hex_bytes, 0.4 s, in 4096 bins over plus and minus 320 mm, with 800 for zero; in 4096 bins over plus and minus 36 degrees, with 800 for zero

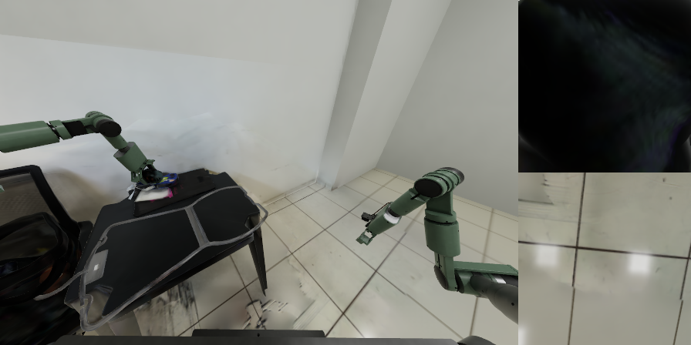R 449 541 408, -1 96 29, 75 -19 63, 75. L -576 403 652, -4 93 36, 8 -36 93, 68. Base. Camera 536, 0 50 87, 100 0 0

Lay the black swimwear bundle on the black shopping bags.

80080080080080080000050E97BA0077A70E8A22B58018007F9
